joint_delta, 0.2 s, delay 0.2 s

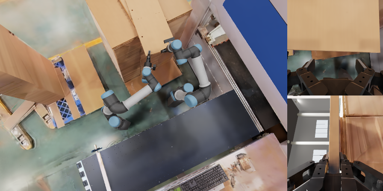R joints -207 -73 68 5 43 -90, -439 158 502, -85 53 0, 1 0 -100, 18. L joints -238 -110 80 -80 -93 7, -370 308 560, -34 3 -94, 8 100 0, 85. Camera 196 -194 1941, -18 8 -98, 42 91 0

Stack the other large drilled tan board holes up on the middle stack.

R502498503499508500527 L500500500500500500501
